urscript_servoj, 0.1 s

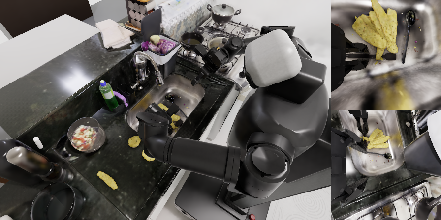R joints -33 -74 41 -131 -139 23 -80, 385 -282 62, 33 -9 -94, -27 -96 0, 92. L joints 97 164 53 -79 51 25 -27, 411 3 -163, -7 -31 -95, -98 21 0, 16. Camera 125 451 822, 33 -48 -81, -83 -56 -1
servoj([-0.5713, -1.2907, 0.7140, -2.2782, -2.4253, 0.3991, -1.3904]) # right
rq_move(1) # right
servoj([1.6908, 2.8636, 0.9316, -1.3715, 0.8847, 0.4333, -0.4740]) # left
rq_move(210) # left

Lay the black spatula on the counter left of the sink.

rq_move(0) # right
servoj([1.6914, 2.8595, 0.9368, -1.3816, 0.9062, 0.4521, -0.4775]) # left
rq_move(255) # left
